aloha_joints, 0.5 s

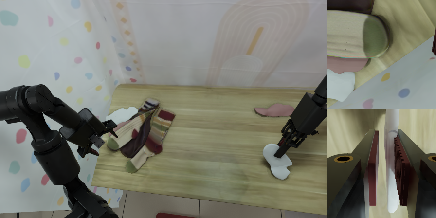R joints -45 75 119 -49 21 131 102, 450 -287 77, -53 26 -81, -81 12 57, 11. L joints 28 114 -123 -104 -136 -144 -37, 411 332 127, 1 0 -100, -79 61 -1, 83. Camera 246 18 807, 42 15 -89, 12 -99 -11
[0.482, 1.984, -2.141, -1.822, -2.370, -2.511, -0.644, 0.97, -0.781, 1.313, 2.074, -0.856, 0.363, 2.281, 1.778, 0.12]

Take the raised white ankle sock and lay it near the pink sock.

[0.482, 1.984, -2.141, -1.822, -2.370, -2.511, -0.644, 0.99, -0.774, 1.317, 2.067, -0.859, 0.358, 2.259, 1.778, 0.00]
